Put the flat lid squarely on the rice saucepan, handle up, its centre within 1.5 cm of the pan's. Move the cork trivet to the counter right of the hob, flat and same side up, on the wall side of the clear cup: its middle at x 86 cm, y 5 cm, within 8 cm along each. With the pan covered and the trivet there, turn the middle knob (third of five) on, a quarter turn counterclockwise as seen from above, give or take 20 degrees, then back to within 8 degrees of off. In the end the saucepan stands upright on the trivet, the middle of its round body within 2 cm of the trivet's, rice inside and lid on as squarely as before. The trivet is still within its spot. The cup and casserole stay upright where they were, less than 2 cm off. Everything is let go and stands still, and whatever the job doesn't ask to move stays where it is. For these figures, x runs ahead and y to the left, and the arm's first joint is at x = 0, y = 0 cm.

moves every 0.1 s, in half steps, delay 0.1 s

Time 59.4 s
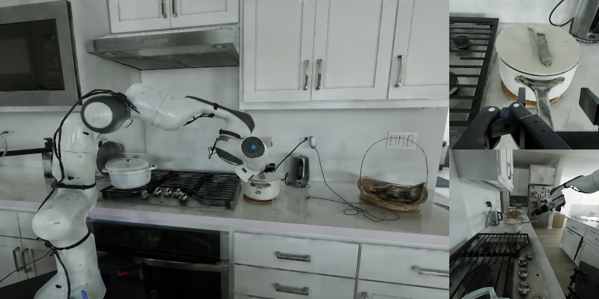C510 R534569488519546587598498480060e408503419

hold
hold
hold
hold
hold
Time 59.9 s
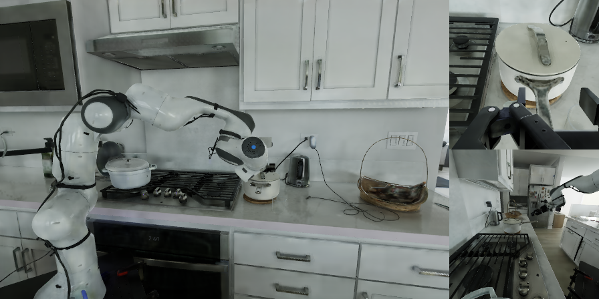C510 R534569488519546587598498480060e408503419

hold
hold
hold
hold
hold
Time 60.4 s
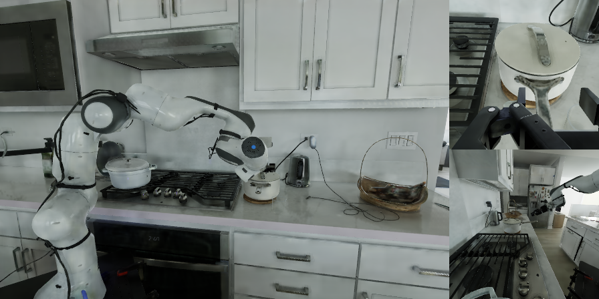C510 R534569488519546587598498480060e408503419

done
